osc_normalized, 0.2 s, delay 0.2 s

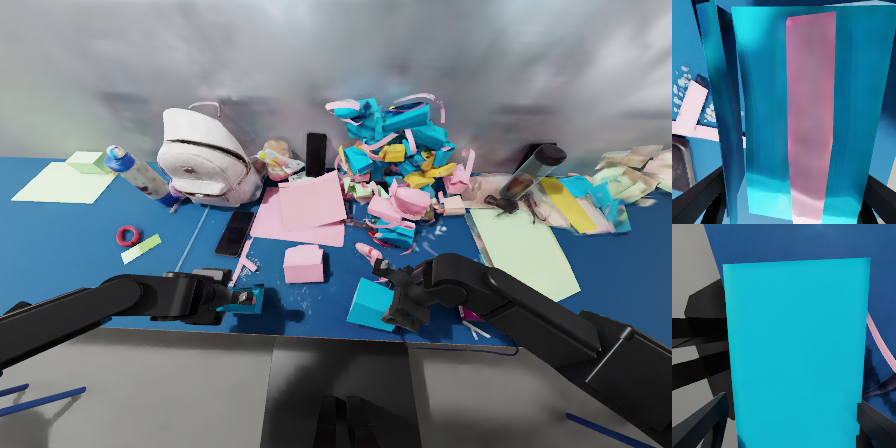R 299 -98 95, -13 43 -89, 89 -35 -30, 69. L 322 294 70, 20 -2 -98, -98 5 -20, 68. Base. Camera 218 26 602, 50 0 -87, 1 -100 0

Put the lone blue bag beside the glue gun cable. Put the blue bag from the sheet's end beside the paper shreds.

[-0.012, 0.019, -0.077, -0.004, -0.004, 0.018, -0.34, -0.023, 0.014, -0.021, 0.013, -0.017, 0.000, -0.32, 0.000, 0.000, 0.000]
